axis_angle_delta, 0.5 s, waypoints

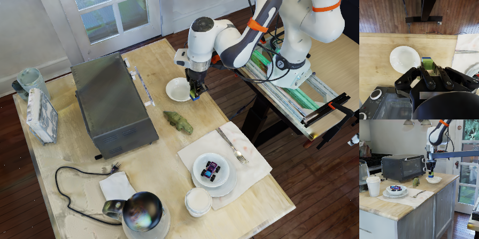R 457 -85 104, 2 -1 -100, 3 100 -1, 31. Camera 898 475 1015, -29 -45 -85, -84 54 1

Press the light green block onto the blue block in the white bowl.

position: 1.2 -8.7 -1.0; rotation: 0.32 0.84 0.44 1.6; gripper: 0.0
